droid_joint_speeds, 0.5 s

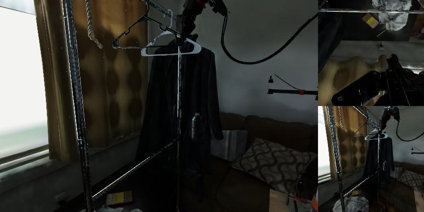R joints -6 -18 6 -88 3 96 -3, 514 24 975, 44 2 -90, -6 100 0, 6. Camera 185 595 838, 59 -78 -19, -80 -60 -1

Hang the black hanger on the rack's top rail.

[0.00, 0.02, -0.01, 0.02, 0.01, -0.02, -0.02, 0.52]
